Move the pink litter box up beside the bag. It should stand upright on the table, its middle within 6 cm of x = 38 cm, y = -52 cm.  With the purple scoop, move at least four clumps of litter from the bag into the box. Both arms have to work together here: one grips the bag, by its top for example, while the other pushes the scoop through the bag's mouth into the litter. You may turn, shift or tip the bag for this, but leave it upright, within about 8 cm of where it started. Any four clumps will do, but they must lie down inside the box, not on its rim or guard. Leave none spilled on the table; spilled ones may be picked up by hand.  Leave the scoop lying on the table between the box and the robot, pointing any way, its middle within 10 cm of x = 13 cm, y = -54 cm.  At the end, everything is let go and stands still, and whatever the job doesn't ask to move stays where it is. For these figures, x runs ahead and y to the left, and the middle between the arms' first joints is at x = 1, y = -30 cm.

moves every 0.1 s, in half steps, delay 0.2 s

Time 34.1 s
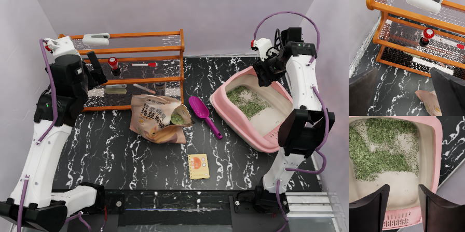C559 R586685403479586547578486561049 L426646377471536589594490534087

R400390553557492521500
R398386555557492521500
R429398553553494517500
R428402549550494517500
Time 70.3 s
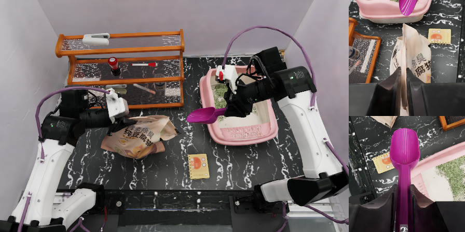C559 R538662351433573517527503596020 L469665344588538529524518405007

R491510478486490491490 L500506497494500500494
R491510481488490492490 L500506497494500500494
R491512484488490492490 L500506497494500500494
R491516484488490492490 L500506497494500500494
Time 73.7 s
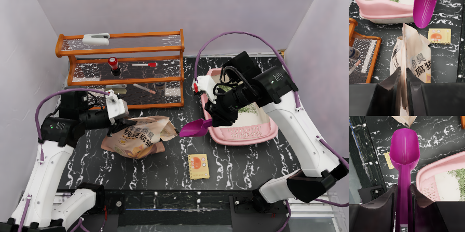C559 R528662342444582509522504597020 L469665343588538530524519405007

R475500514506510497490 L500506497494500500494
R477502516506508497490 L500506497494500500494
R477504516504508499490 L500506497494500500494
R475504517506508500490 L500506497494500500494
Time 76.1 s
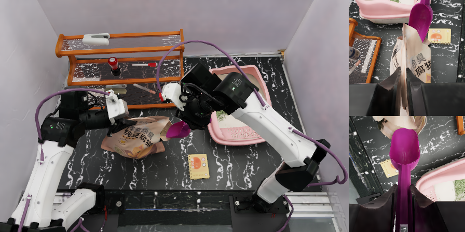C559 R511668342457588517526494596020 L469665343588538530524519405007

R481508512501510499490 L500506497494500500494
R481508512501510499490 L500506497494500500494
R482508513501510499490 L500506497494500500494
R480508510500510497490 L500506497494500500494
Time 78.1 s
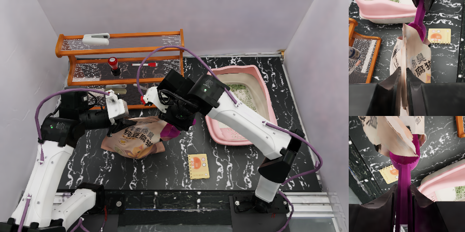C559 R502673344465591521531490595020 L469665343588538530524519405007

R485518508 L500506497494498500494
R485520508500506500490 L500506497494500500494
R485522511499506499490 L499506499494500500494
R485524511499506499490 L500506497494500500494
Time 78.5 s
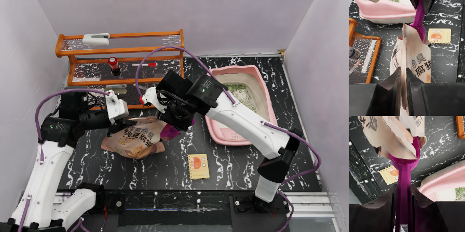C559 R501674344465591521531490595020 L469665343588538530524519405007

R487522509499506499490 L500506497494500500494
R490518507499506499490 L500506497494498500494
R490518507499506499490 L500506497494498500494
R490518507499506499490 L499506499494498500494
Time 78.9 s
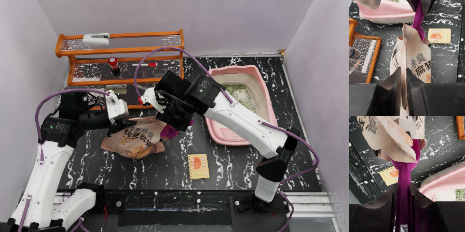C559 R500675345466592521531490595020 L469665343588538530524519405007

R491518508500506500490 L499506499494498500494
R490518507499506499490 L499506499494498500494
R500500500500500500490 L500506497494500500494
L500506497494500500494
L499506499494498500494
L499506499494498500494
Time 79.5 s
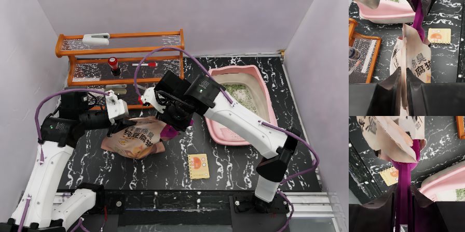C559 R500675345466592521532490594020 L469665343588538530524519405007

R500500500501502501490 L502506496
R500500500504504504490 L503506494497498503494
R504502496507504507490 L508504488500496506494
R509502492512506510490 L512504481504496507494
R515504487514508512490 L517506474505496509494
R515504484516510512490 L518508473505496509494
R518506484518510514490 L520508474507496510494
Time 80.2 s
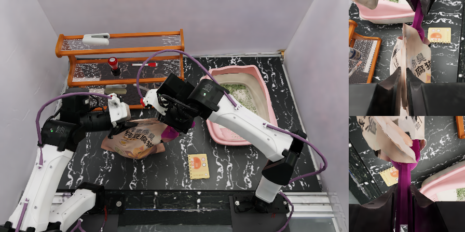C559 R501675343464590523532489594020 L470665341587539530523523405007

R519506483519510512490 L520510474507498510494
R518506481519512512490 L520510474507498510494
R518506481519512512490 L518512475505498509494
R513504491517512509490 L512512486503496506494
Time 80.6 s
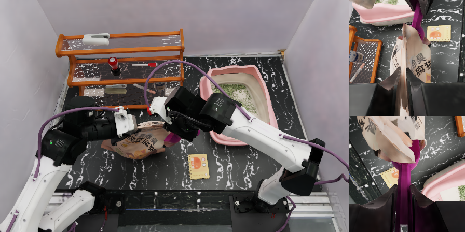C559 R504676338460587530534484593020 L474664335586541532520532407007

R512502495514512509490 L510512488501496504494
R511502498512512508490 L510512491498496504494
R513502496512510508490 L512512489498496504494
R511500501511510506490 L509512495
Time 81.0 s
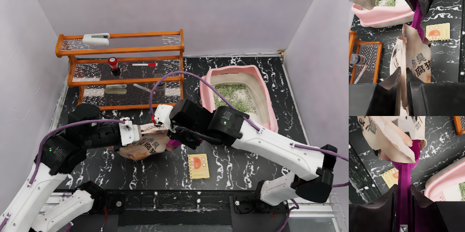C559 R506677334458583535536480591020 L476665332585542533517538409007

R511500501510508505490 L506512495496498501494
R510502499508508506490 L507512493496498501494
R513502496508506506490 L510512491496500501494
R513502496507506505490 L510512491
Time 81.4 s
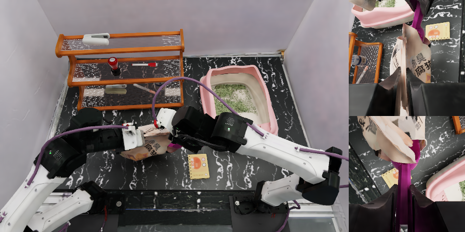C559 R507678332457582538538478590020 L477665330584543533515540410007

R510500502506506503490 L509508495
R508498503504506502490 L506506497493500498494
R507498505504506502490 L504506499493500498494
R508498506504506502490 L504506499490500498494
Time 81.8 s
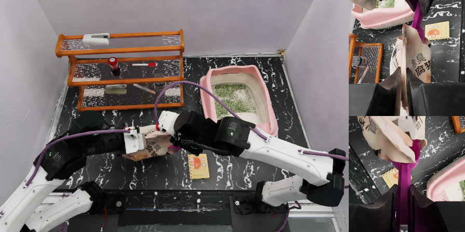C559 R508679331456580540538477589020 L478665328584543533514542410007

R508498506504506502490 L504506499490500498494
R508498506504504502490 L504506499492500497494
R507498505 L504506499492500497494
R505496506 L504506499493500498494
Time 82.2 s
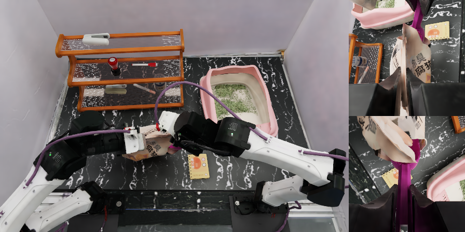C559 R508679331456580540539477589020 L478665328584543533514542410007

R505496506 L504506499493500498494
R505496506 L504506499493500498494
R504498504 L504506499493500498494
R503498503 L504506499493500498494
R503496503 L504506499493500498494
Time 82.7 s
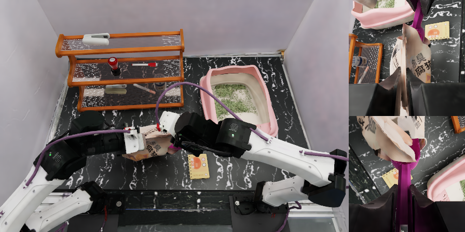C559 R508679331455580541539476589020 L478665328584543533514542410007

R503496503 L504506499493500498494
R503498503 L504506499493500498494
R503498503 L504506499492500497494
R503498503 L504506499490500498494
R503498503 L504506499493500498494
L504506499493500498494
L504506499493500498494
L504506499493500498494
L504506499492500497494
R503502494507506505490 L506508495503498503494
R506506486511510509490 L508508490514496509494
R511510476515514511490 L512510478516500512494
R513512475516518512490 L514512474518504514494
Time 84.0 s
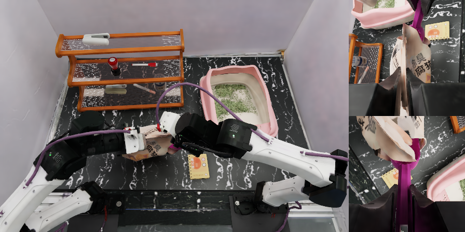C559 R508679330455579542540475588020 L478665328584543534514543411007

R507512475518522514490 L510512478516506512494
R504514475516524515490 L507512478515508511494
R500516473513522515490 L507514478515510511494
R497516470511520515490 L507514478514512512494
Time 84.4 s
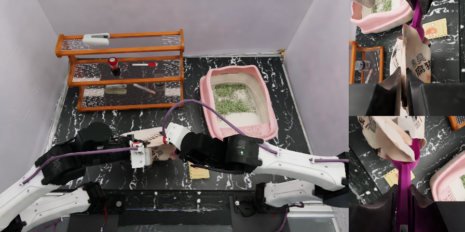C559 R511681324454573550545470584020 L481667322583545533506551414007

R504516483503512516490 L520510490506510516494
R513514494496504520490 L532504503499508520494
R524512508489500524490 L547500516492504527494
R531512513485496525490 L556498522487502531494
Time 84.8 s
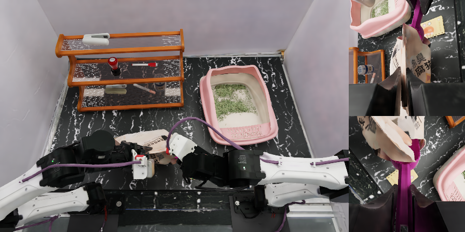C559 R512684320453567557551468580020 L483668319583547531498556417007

R531516513483492523490 L557502524489502532494
R528524507483488520490 L553504522489504532494
R528528504485480519490 L553506522490500531494
R527530503486476518490 L553508522489498532494
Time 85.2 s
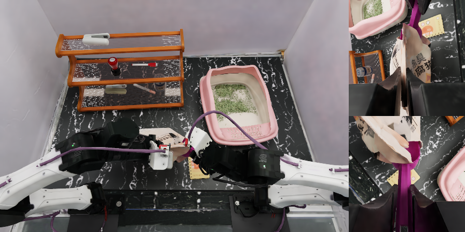C559 R518684323444562556558481579020 L492666323575560527491551414007

R525532504486470518490 L556512522489496532494
R524532505488466519490 L554514524489492532494
R522532507489464521490 L553516525489490532494
R521530508492462524490 L553520525489488532494
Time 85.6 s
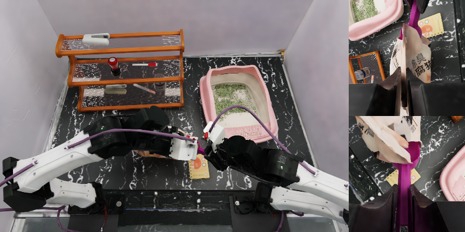C559 R526688326435557550558493581020 L502667326566572524484544412007

R517528509496462525490 L551528527489486532494
R515528511497460527490 L548528526489486532494
R514528512500462527490 L547530528487486531494
R513528515500462527490 L547530528489488529494
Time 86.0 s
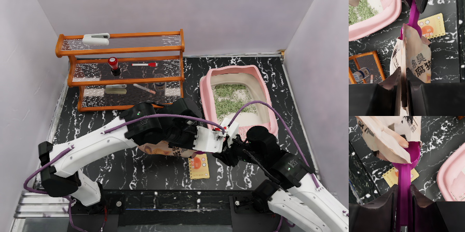C559 R534693330426552544554505584020 L513669330553582522482537409007

R506522516497462527490 L534524523492490521494
R501514516492460527490 L523518520494492514494
R492506515487458525490 L506510513495494507494
R488498514486458526490 L498504510496496504494
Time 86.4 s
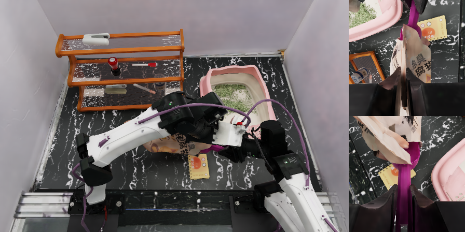C559 R539698334419545537547515587020 L522672334543588521481531407007

R485488516485460525490 L491502508
R486484518485462528490 L491500508
R485482519486466526490 L490498509497496500494
R482480522489468526490 L490496509497498497494
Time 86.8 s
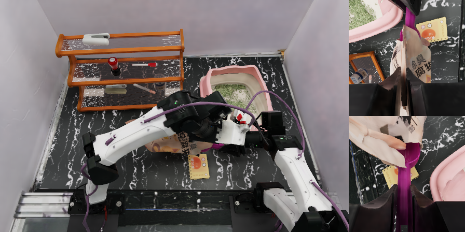C559 R540701338412543520534530589020 L523673335542589521482530406007

R478474520499474523490 L483492505499498493494
R474468519508480520490 L476490500502500490494
R471466510513490515490 L471488494501502489494
R471466507515498511490 L469490493502502490494
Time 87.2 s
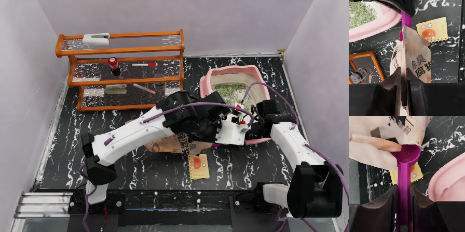C559 R539702341408539505523543587020 L523672335543588521482531407007

R482470498518514502490 L475494496
R491474487524526497490 L480498496501502499494
R493476477524532491490 L489502497
R493478474522536488490 L490504495
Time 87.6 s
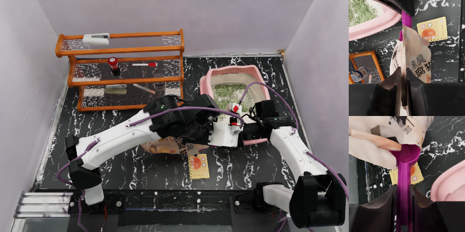C559 R537700339409541509525537590020 L519671333547585523484534407007

R487480477517532490490 L492504494503502503494
R483482478515530489490 L492504494
R481484482507512502490 L492504488506502503494
R479486486501496513490 L492504485508500503494
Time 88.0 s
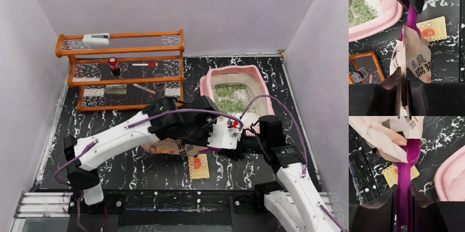C559 R538698333418547532544517588020 L519671332547585523482535408007

R483496491492482524490 L491506481510500502494
R485494492492474527490 L490506480513500502494
R485490498494470529490 L490506477511500501494
R483488502499468528490 L490508477511500501494
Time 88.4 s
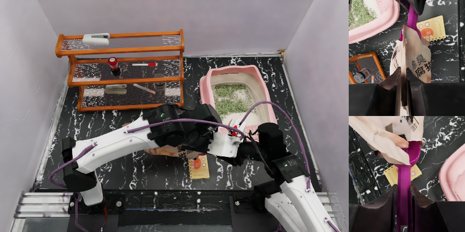C559 R537699331418546535547517587020 L519672329547585525479538410007

R480484505506470524490 L488506481508502500494
R478480509512474522490 L485502487504502499494
R474474513523480517490 L477496499497500494494
R472468517529486511490 L473490506495500491494
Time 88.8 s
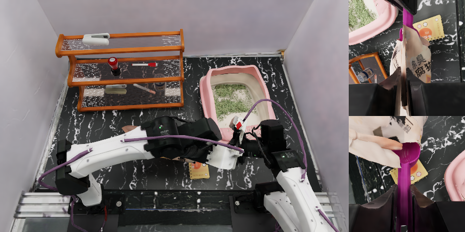C559 R537700331413542526540528587020 L519673324548583528476543413007

R467462517533490510490 L470488511491500490494
R465460518536492507490 L470484514489500488494
R464460519535492509490 L467482517488502487494
R462458518531492507490 L465482515487504485494
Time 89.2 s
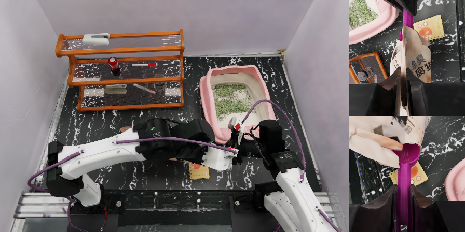C559 R535700331412539526537523590020 L516672324551581528478544413007

R458454519520490507490 L460482515487506482494
R455450519513488505490 L455482516485506481494
R451446520506488503490 L453482516487506480494
R449444522500486500490 L451484517487504480494
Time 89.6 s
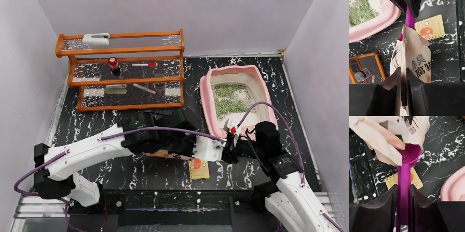C559 R532698332412537529536512593020 L511669327557578525481542411007

R449444524499482499490 L452486519487498480494
R449444527497476500490 L452488522488494478494
R456448523501474504490 L458490522490490483494
R464452519505474509490 L464494519491490484494
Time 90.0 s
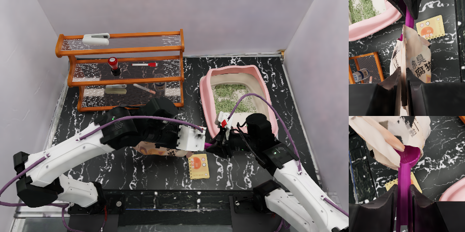C559 R526694336413542525533513593020 L504666330566572522486540409007

R478460512511478512490 L472498517492490488494
R490466504513482515490 L475500514492490491494
R499468501513486515490 L478500515492490491494
R504472499513488515490 L479500516492490491494
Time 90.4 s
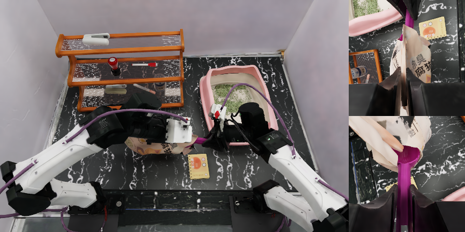C559 R523691339412544519528515595020 L498665332570567523493538408007

R509472495515490513490 L481502515493490493494
R512474492514492512490 L482502513492490494494
R509476492511492509490 L487502512493492495494
R503480494508492509490 L490504509493492495494
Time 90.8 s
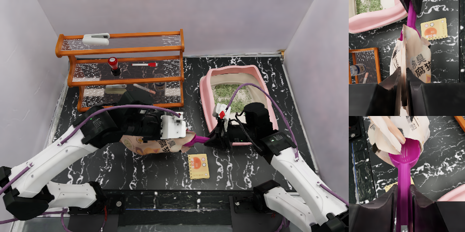C559 R525690338411541520528513595020 L496664334572565524498536407007

R502480496508492509490 L488504508494494497494
R502478496508492509490 L487504509494492497494
R503474494511492509490 L485504513494492497494
R502472496511492509490 L485504513494492497494
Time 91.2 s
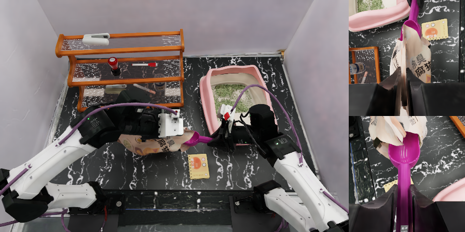C559 R528689338411540523530511595020 L495664335573564525501535406007

R497476497511492509490 L488504511493492498494
R493478498508490509490 L491506508494494500494
R489480499508488509490 L493506507494494500494
R489482499508488509490 L493506507496494501494
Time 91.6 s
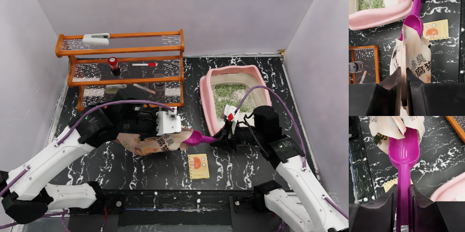C559 R530687338412539526532510594020 L494663336574563525503534406007

R489482499508488509490 L493506507496494501494
R489482499507488510490 L494506505496496501494
R489482499505490509490 L494506505
R489484499507490507490 L494506503
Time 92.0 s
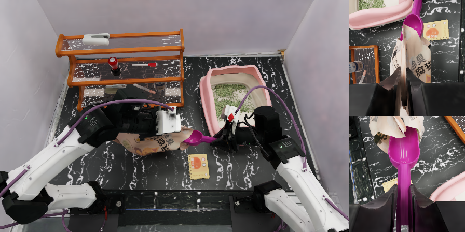C559 R530687338412539526532509594020 L494663336574563525503534406007

R487484498507490507490 L496506501
R490486498505492506490 L496506501
R493490498503494503490 L496506501
R496494498 L496508501
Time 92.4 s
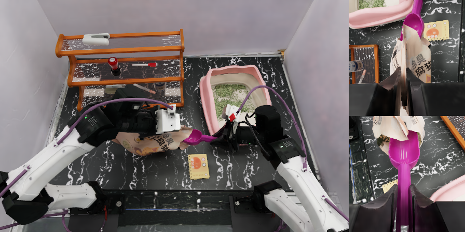C559 R529686338410536525529507595020 L493663337574562526505533406007

R497496497 L496506501
R499498496 L497508500
R499498496 L497508500
L497508500
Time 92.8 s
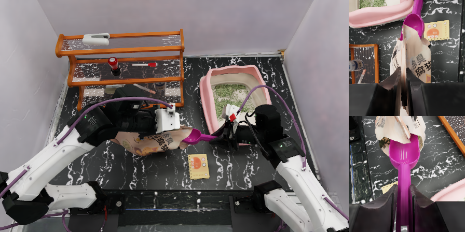C559 R529685338409534524527506596020 L493663337574562526505533406007

L497506500
L497506500
L497506500
R519506491501496501490 L491502502499496496494
R535512482506488503490 L486498505498494489494
R550514481506490503490 L478500506495492486494
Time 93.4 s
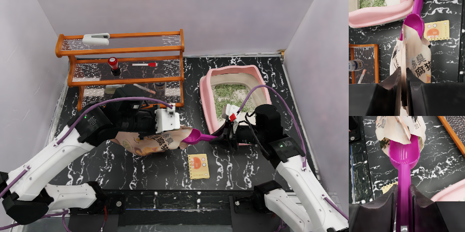C559 R529684338409534523527505596020 L493663337574562526505533406007

R557518483503492503490 L476500509494490484494
R548508475499500501490 L474500510492494483494
R537496469494506500490 L471498507494496481494
R520484460490514498490 L469498507494496481494
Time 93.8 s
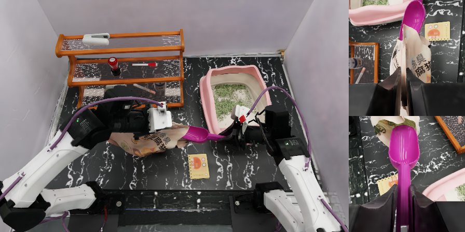C559 R537685339409533526528501596020 L489663338576558528510532406007

R512478457486520499490 L469498504495498480494
R513474464482528498490 L471498504495500480494
R517480477475536499490 L473500503497502481494
R518484487470542500490 L474502504498502483494
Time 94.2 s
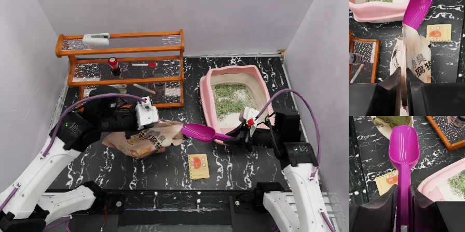C559 R541680337412533534535496594020 L482663339580552530518528406007

R516490491470544500490 L473504506499500487494
R530502503476548497490 L484502503500502492494
R543514520480552496490 L494502503503504494494
R559528533482558495490 L503500500504504499494
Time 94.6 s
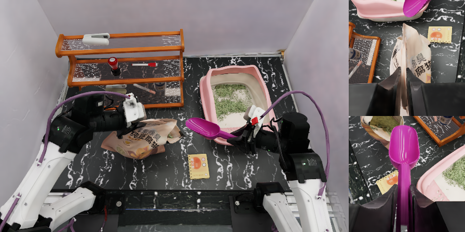C559 R542674335418534547549498587020 L476663341583546532523524406007

R566534537485560495490 L504500499504504499494
R569532534489558497490 L504500499504504499494
R571534533490558495490 L504500499504504499494
R571536533492556497490 L504500499504504499494
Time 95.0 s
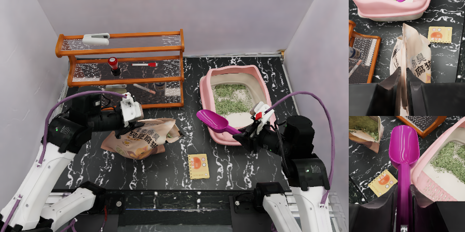C559 R549673339432537564568498573020 L475664341583545532524523406007

R569536532493556498490 L506500500504504499494
R568532539494552500490 L506500500503504500494
R564528544497548500490 L506500500
R558534561494538500490 L506500500
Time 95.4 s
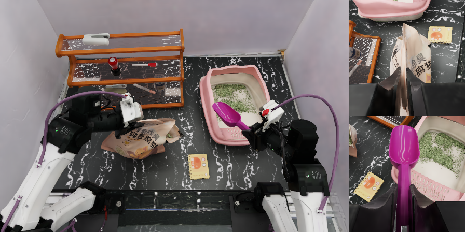C559 R558674343451538578584496555020 L475664341583545532524523406007

R552540572493530498490 L506500500504504499494
R546556583487520498490 L506500500
R539562581485514498490 L506500500
R532558571487510498490 L506500500
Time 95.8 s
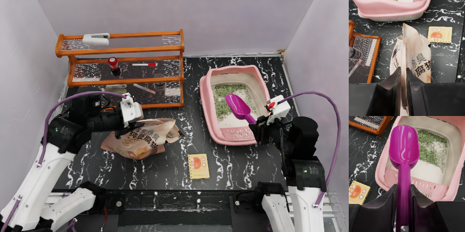C559 R565675350464538585591495540020 L475664341583545532524523406007

R520540546494504497490 L506500500
R517536533497502497490 L506500500
R517536525497502497490 L506500500
R516540523494502497490 L506500500
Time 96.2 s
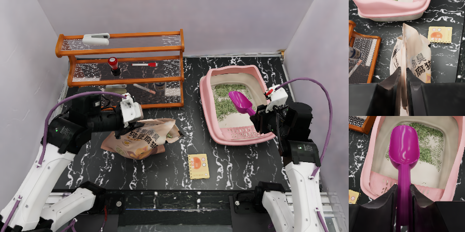C559 R570682361469545584593498536020 L475664341583545532524523406007

R513540520493500498490 L506500500
R510544517492500500490 L506500500
R509542513493500501490 L506500500
R507538510 L506500500
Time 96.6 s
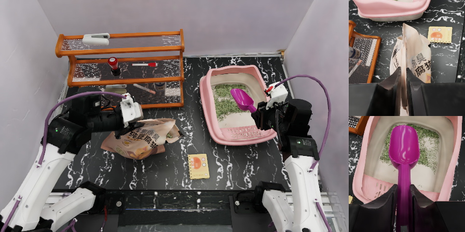C559 R572684365470546584594496535020 L475664341583545532524523406007

R507536507494498500490 L506500500
R505534509 L506500500
R504532504493498501490 L506500500
R501528501 L506500500
